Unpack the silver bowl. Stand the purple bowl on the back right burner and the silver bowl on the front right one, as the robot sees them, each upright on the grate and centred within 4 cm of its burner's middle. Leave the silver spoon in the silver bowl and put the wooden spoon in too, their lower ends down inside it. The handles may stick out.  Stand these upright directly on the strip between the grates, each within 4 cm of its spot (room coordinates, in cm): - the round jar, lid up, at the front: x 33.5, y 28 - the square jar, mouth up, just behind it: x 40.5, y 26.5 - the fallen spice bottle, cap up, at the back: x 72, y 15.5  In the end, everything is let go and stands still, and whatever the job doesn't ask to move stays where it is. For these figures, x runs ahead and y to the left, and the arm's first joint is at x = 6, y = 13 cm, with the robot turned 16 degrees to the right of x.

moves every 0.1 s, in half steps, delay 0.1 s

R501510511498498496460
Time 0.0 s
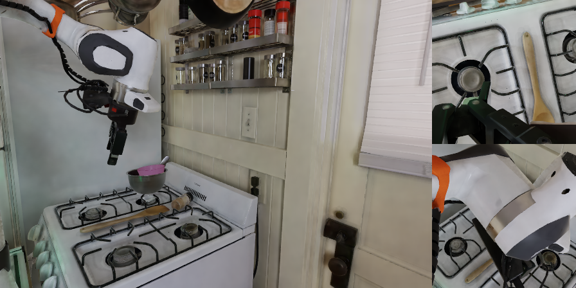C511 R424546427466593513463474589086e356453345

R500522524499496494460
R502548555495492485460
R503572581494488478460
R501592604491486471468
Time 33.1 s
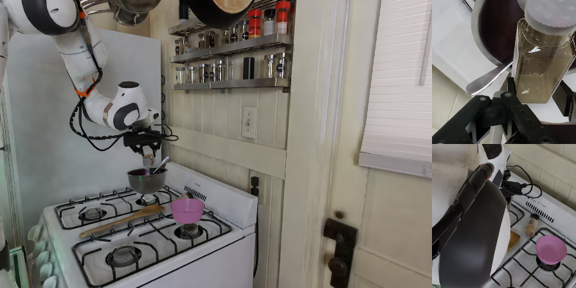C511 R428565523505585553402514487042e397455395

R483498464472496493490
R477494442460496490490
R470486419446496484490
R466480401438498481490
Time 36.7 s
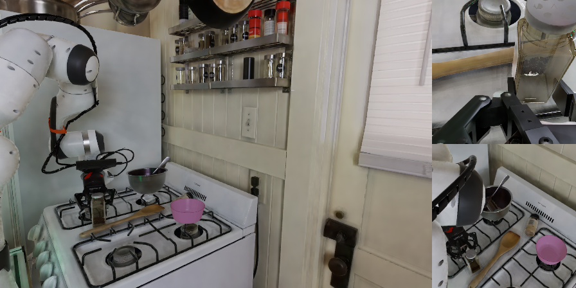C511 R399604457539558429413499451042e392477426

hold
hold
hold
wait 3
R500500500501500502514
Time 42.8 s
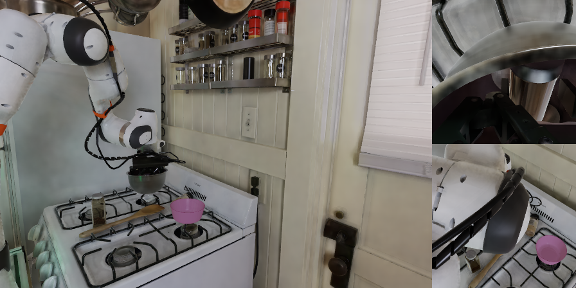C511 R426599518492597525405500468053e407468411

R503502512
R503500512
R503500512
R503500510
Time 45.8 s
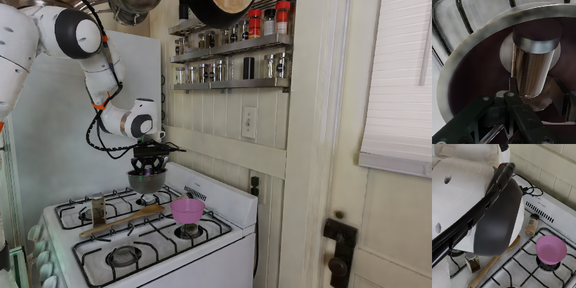C511 R427584520495597523405503468028e402463406

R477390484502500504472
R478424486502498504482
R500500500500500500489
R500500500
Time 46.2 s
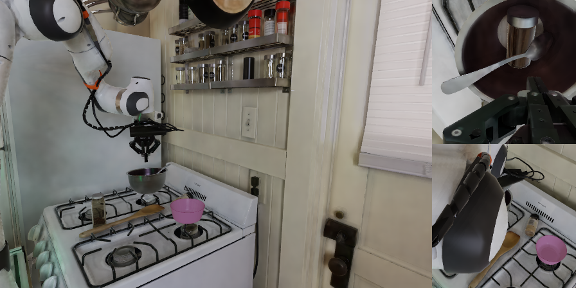C511 R425568519496597524405504468000e397458400

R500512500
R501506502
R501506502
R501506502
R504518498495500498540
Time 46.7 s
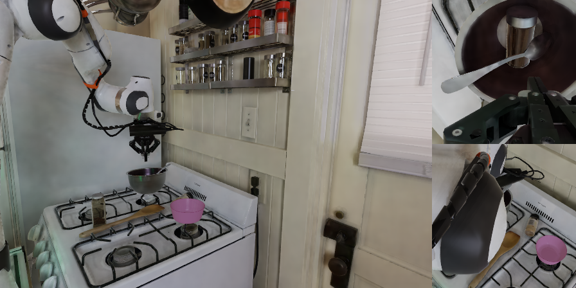C511 R425569519496597524405504468000e397457399

R506528495489500496540
R510554489479500492540
R514574487469502491540
R515584490466502490530
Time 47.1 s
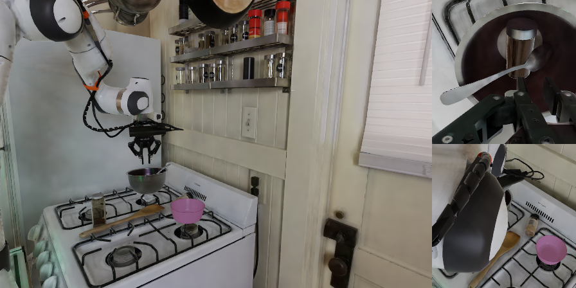C511 R427573515500599514405505468032e398459402

R515588495466502490521
R512574503474502492512
R510558506480500494500
R507536510488500497500
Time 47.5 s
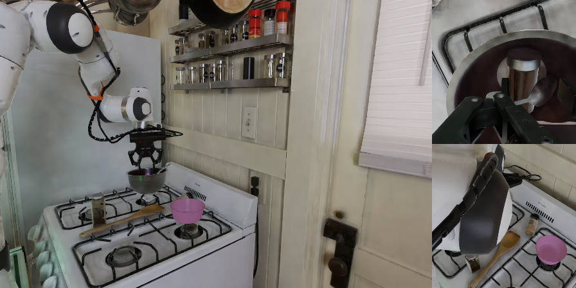C511 R429584512505600499405504469053e400463408

R503520512493500499500
R502512513
R499510512
R498510510
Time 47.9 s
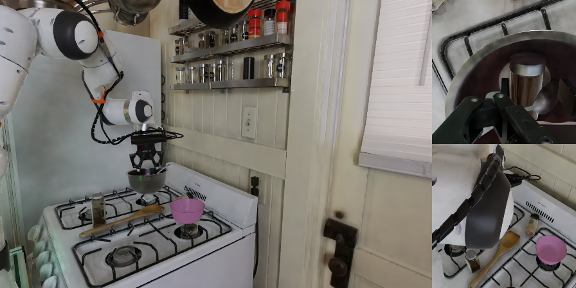C511 R429585512506600496405504469053e401465411

R497512508
R497512508
R498508505
R500504504
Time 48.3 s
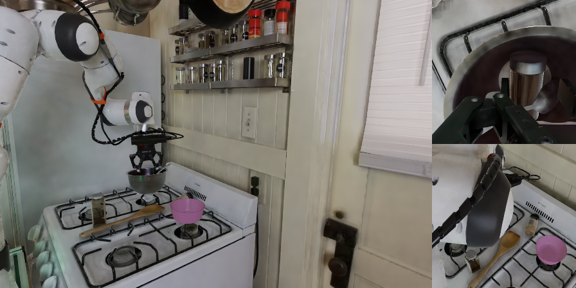C511 R429586513506600496405504469053e401466412

hold
hold
hold
hold
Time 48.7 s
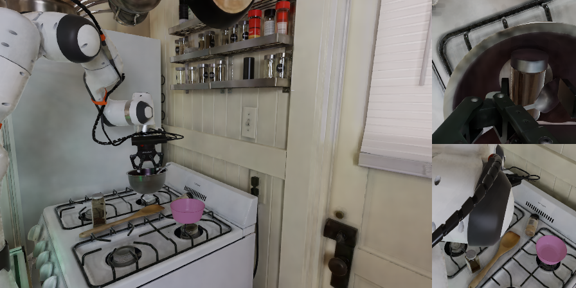C511 R429586514505600496405504469053e401467413

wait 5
R500516496
R501534493
R501556493503500501500
R502576495506500499500
R499570503512500503500
R497558508517500503500
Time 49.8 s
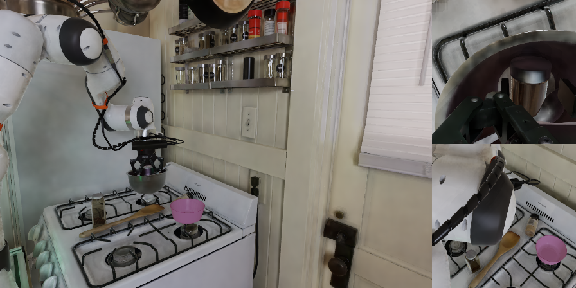C511 R429594512505600496405504469053e402468414

R496536511520498504500
R499518512520498504500
R499508507516500506500
R498504505513498505500
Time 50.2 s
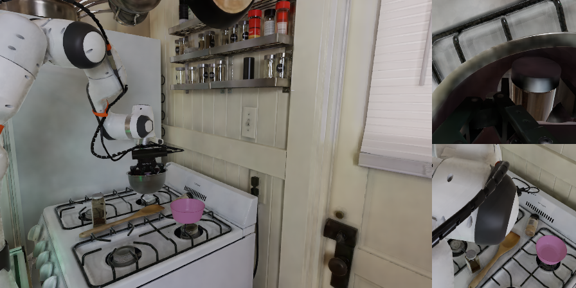C511 R430599514505600502405505469053e404470415

R495502504512498506500
R491500504509498505500
R490500503509498505500
R490500503509498505500
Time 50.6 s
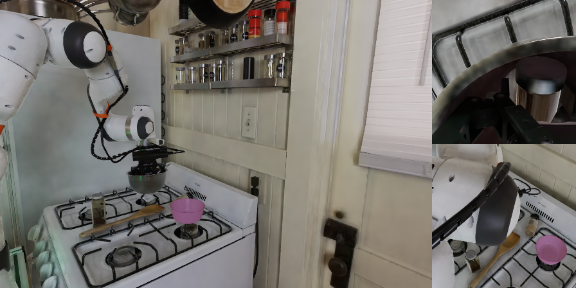C511 R430599514505600504405506469053e404470414

R491498500507498505500
R496496495
R498494496
R498494496
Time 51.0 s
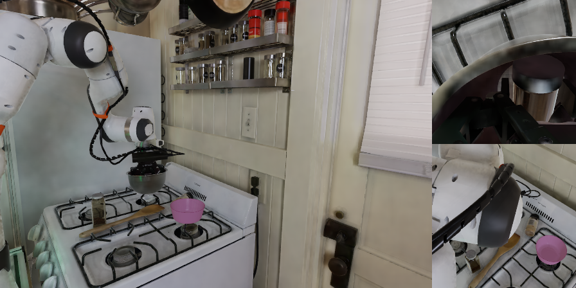C511 R429599515502600507405504469053e405469414

R499496498
hold
hold
hold
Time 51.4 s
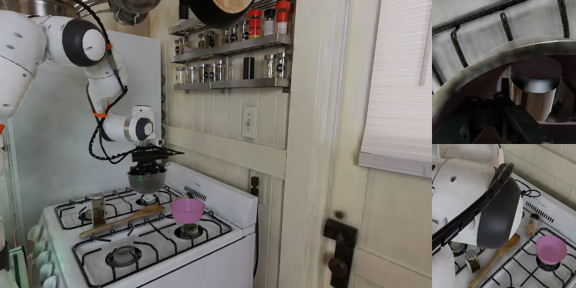C511 R429599514502600507405504469053e404469413

hold
R501502502500500500460
R501502502500500500460
R501502502500500500460
R501502502500500500460
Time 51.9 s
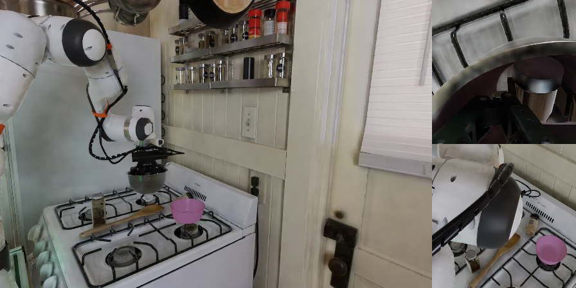C511 R429599514502600507405504469042e404469413

R501502502500500500460
R501502502500500500460
R500498500495500498490
R502496499492500497490
R502492495487500495490
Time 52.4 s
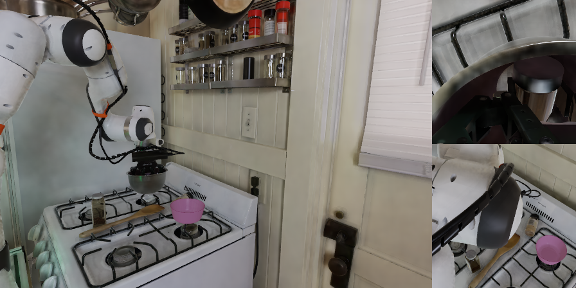C511 R429599514502600507405504469042e404469413

R503486492479500492490
R506478490471500490490
R511474490464502486490
R515470495463504482490
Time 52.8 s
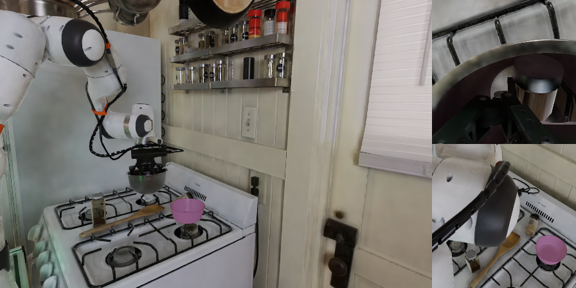C511 R428596511503600496406502466042e403469415

R518470500462506481490
R520472504462506481490
R520474506461506479490
R521474508461506479490
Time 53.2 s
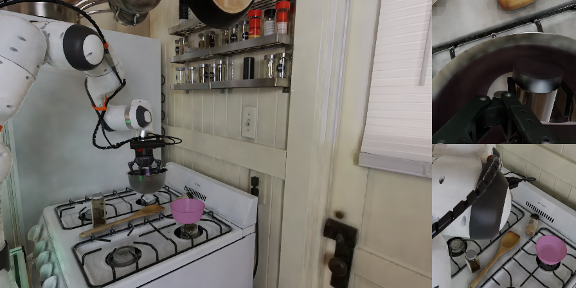C511 R427592509509597479406501465042e401472419

R522474509461508479490
R520468510463508478490
R521464512465508477490
R520450510473506480490
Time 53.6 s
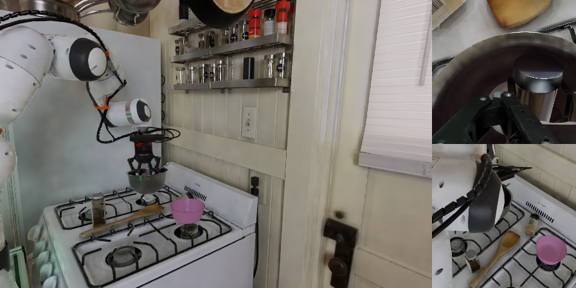C511 R427588508514591462406500465042e399478425

R520438510481506483490
R523428498489506486490
R528424484494506487490
R528432475499504489490
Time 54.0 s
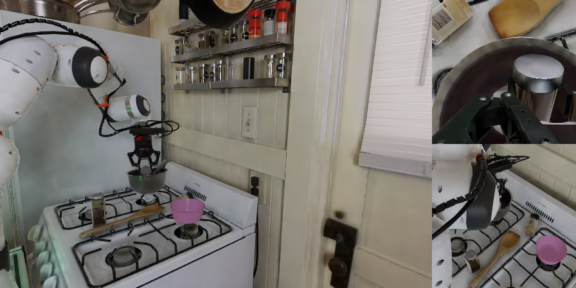C511 R428580509516588456406500466042e397480427

R526440470500504491490
R521454470498502492490
R516470473497502493490
R511480477497502493490
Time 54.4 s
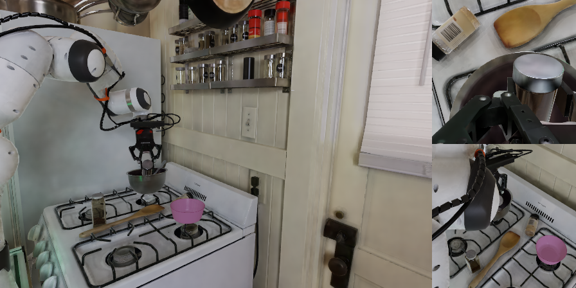C511 R430575507517589457406502467042e397477425

R509486482495502494490
R510488484497502493490
R511486486497502493490
R512486488497502493490
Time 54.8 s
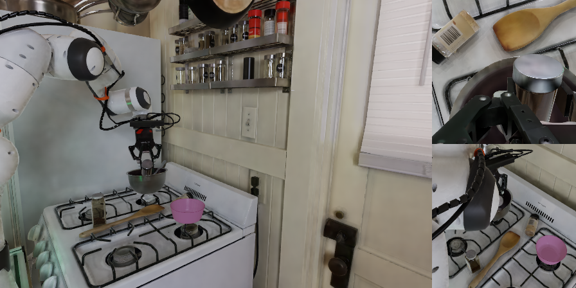C511 R430574506517589457406502467042e397476424

R509488491497502495490
R506492495
R501496497
hold
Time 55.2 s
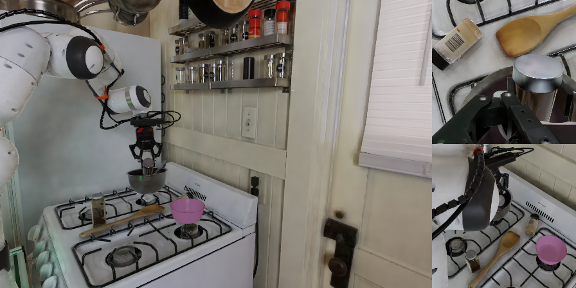C511 R431573505518588456406503467042e397476424

hold
hold
hold
hold
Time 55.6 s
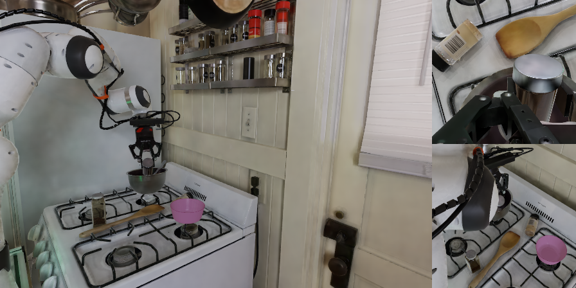C511 R431573505519588455405504468042e397475423

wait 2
R504486494
R506472484
R503448461499496498490
R497430437496490495490
R475434412491480491490
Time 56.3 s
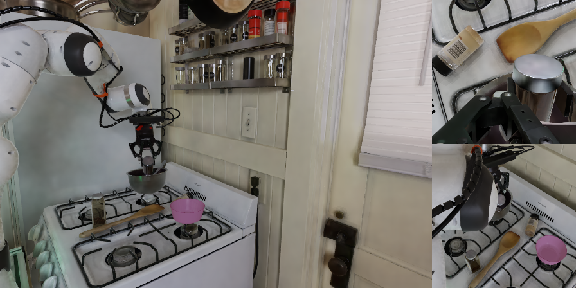C511 R432568502520587455405505468042e395472420

R457446392487470486490
R434466376481460483490
R421480367478452477490
R416488367475448476490
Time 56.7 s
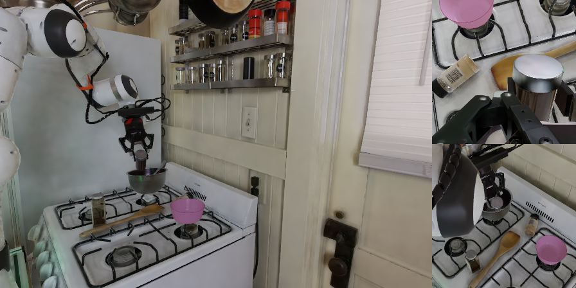C511 R425561487535580451412510455042e389462410

R418492371476446474490
R423494377475444472490
R427494384476442469490
R428494391475442467490
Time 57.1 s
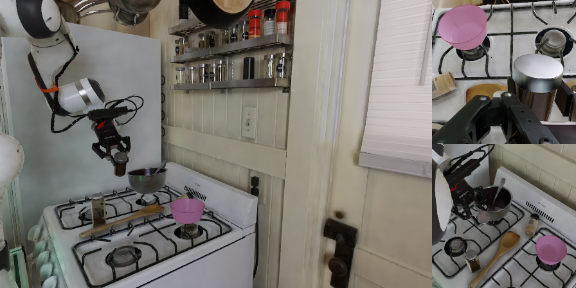C511 R412560470558566453429513431042e380455399

R430494396475440466490
R432494404472440465490
R433494412471438463490
R435508420471438463490
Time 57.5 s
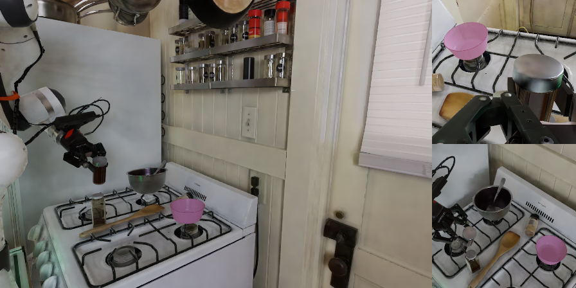C511 R402560456579550463452512413042e373452391

R434522427472438465490
R442556439474446468490
R449584449475452472490
R462616467482466480490
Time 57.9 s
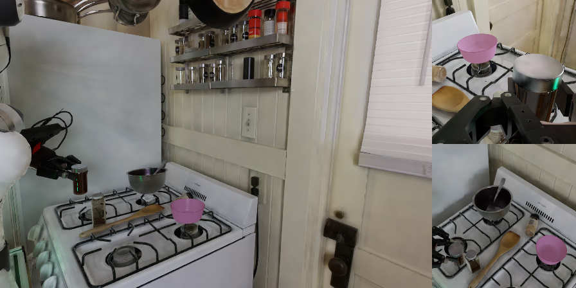C511 R392566443595529487485505401042e367453392

R471640481485478487490
R480634494490490494490
R483624502492496497490
R485602510
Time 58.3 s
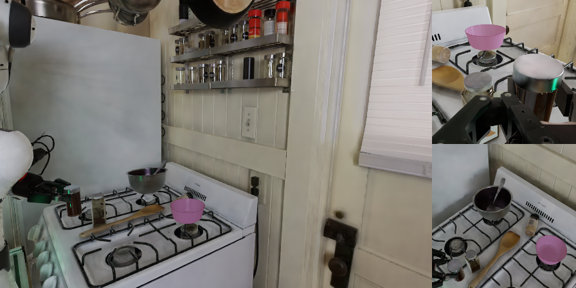C511 R391582439598522496496500400042e364460406

R484582512
R484562512
R483550510
R485538510
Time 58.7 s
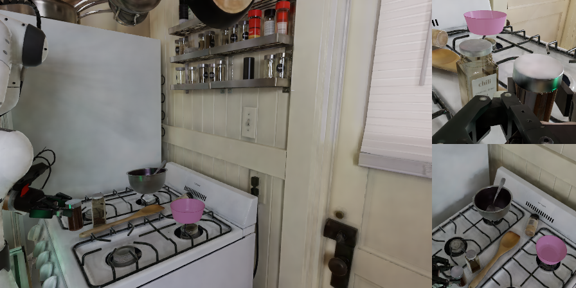C511 R391591440598521496496499400042e363467416

R484532508
R486524507
R486520507
R487516506
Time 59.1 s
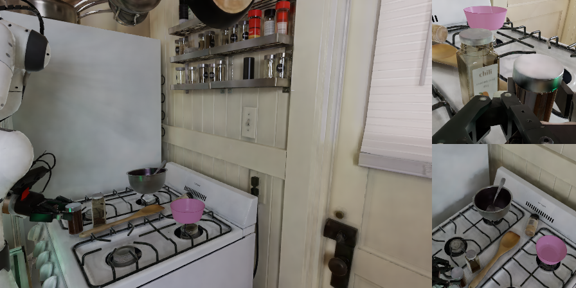C511 R390593440598521496496499400042e363469418

R487514506
R487514506
R487514506
R489514505
R492510502
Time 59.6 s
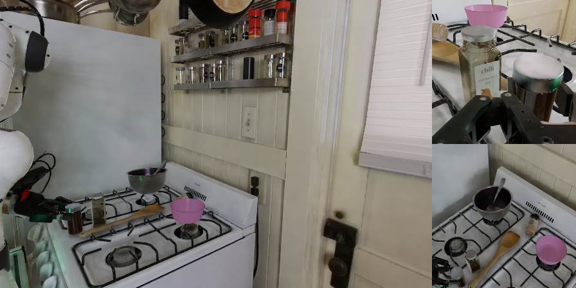C511 R389594441598522496496499400042e363470419

R496506500
hold
hold
hold
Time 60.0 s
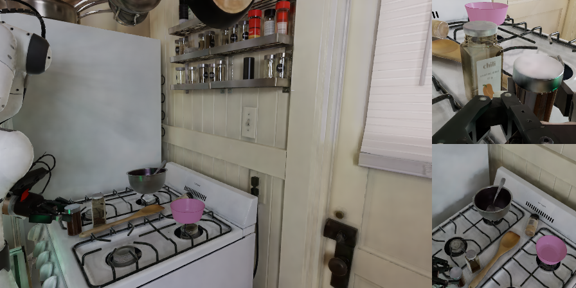C511 R389595441597522495495499400042e362471419

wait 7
R498502496500502500515
R499502498500502500515
R499502498500502500515
R499500498500500500510
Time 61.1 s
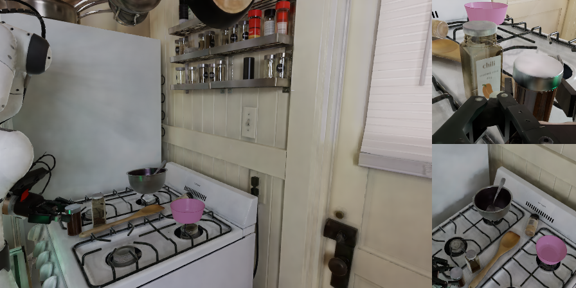C511 R389595441597522495495499400056e362471419

R489498501
R480494501
R459478502
R442462504
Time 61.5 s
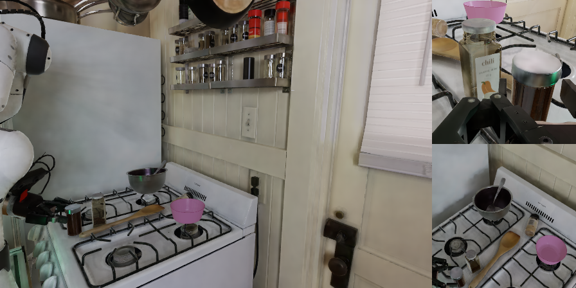C511 R387595441597523494494499400057e362470419

R448420507500500500500
R462382509
R488354526508502507500
R510338540514506515500
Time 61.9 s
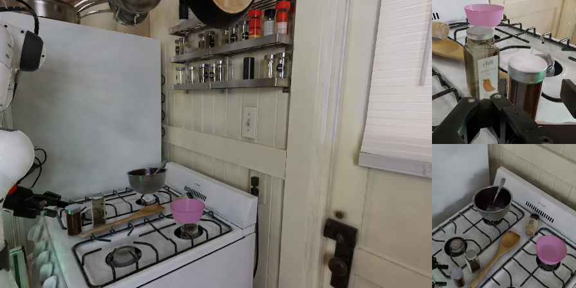C511 R378586442597524493493499400057e361466412

R536358561525512528500
R555382573532516538500
R565424584538518546500
R571454588539520550500
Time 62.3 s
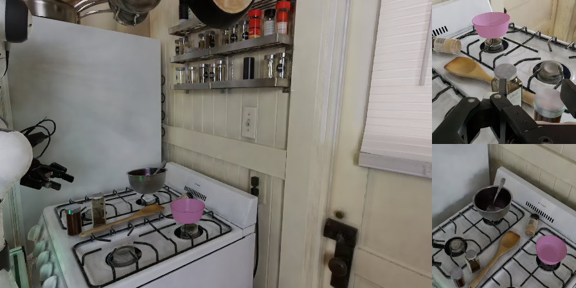C511 R381569454591541490484512402057e366455396

R570474591542520551500
R566484592542520551500
R563486594542520551500
R559486596542522551500
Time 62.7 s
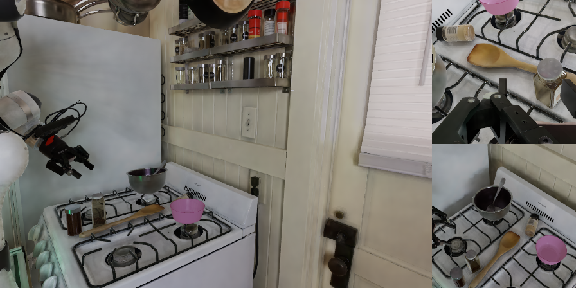C511 R391567469575566492467527410057e372450385

R557484599542522551500
R555484600542522551500
R555484600541522549500
R555486600539520550500
